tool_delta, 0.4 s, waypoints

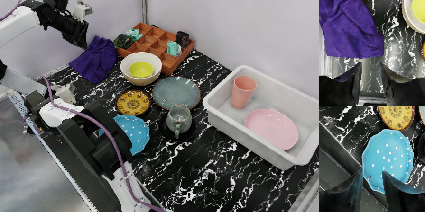R -245 712 530, 31 66 69, 89 -45 4, 33. L -320 622 877, 43 75 50, 76 0 -65, 30. Camera 823, 0 76 65, 100 0 0

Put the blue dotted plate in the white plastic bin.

R481480521496498498499 L500501500501500501499
